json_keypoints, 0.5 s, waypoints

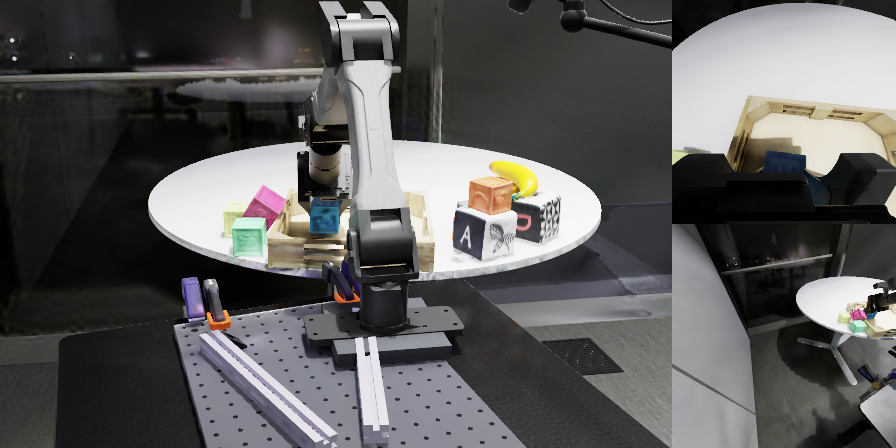R 495 5 41, 72 -8 -69, -11 -99 1, 48. Camera -850 197 493, 93 -15 -33, -16 -99 0
{"arm": {"points": [409.0, 14.4, 123.6, 498.6, 38.3, 40.3, 491.5, -29.3, 40.8]}}

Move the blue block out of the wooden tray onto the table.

{"arm": {"points": [430.2, 27.9, 181.6, 521.8, 46.4, 101.7, 517.1, -6.5, 101.9]}}
